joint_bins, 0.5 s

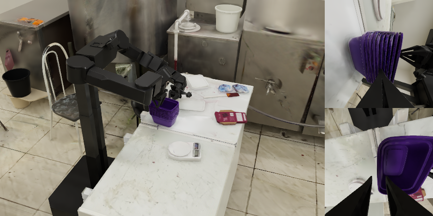R joints -83 4 94 -88 -37 83 44, 344 42 164, 1 -1 -100, 17 99 -1, 31. L joints 25 -45 -40 86 120 -2 -75, 367 173 115, -16 -92 -35, -6 -34 94, 0. Camera 934 -1451 1240, -29 77 -56, 93 36 0

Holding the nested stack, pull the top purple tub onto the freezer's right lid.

124 127 141 125 151 115 101 77 128 128 128 128 128 128 128 0
